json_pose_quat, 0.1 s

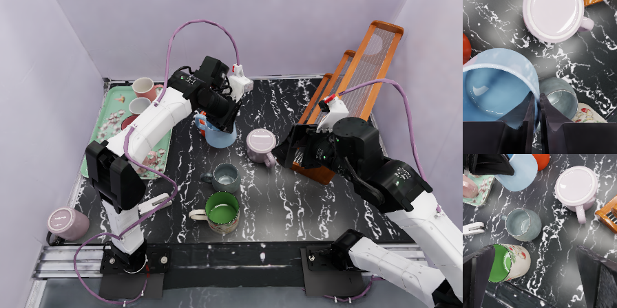R 218 -131 292, 75 47 -46, 31 -87 -38, 88. L 347 22 204, 26 -52 -81, -73 -66 18, 5. Camera -126 17 852, 51 0 -86, -1 -100 -1
{"right": {"position": [0.218, -0.131, 0.292], "rotation": [0.247, -0.854, -0.048, -0.454], "gripper": 0.088}, "left": {"position": [0.347, 0.022, 0.204], "rotation": [0.199, 0.881, -0.362, 0.232], "gripper": 0.005}}

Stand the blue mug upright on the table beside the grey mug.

{"right": {"position": [0.219, -0.137, 0.273], "rotation": [0.223, -0.872, -0.036, -0.435], "gripper": 0.089}, "left": {"position": [0.373, -0.001, 0.164], "rotation": [0.200, 0.846, -0.385, 0.309], "gripper": 0.000}}
